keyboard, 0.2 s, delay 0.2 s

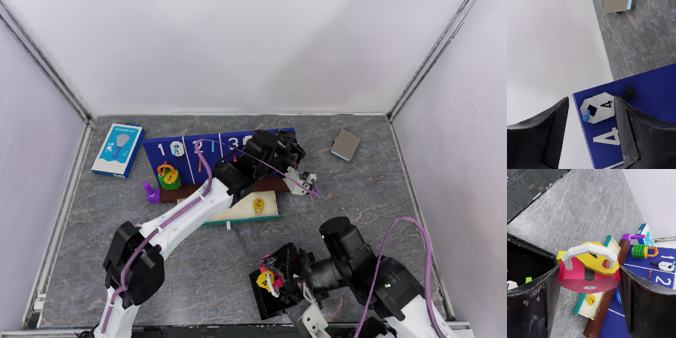R 50 651 85, -87 46 -18, -48 -68 56, 66. L 109 670 430, 74 42 53, -24 90 -37, 54. Camera 877, 1 88 47, 100 -1 0

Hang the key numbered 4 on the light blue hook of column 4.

R> x41
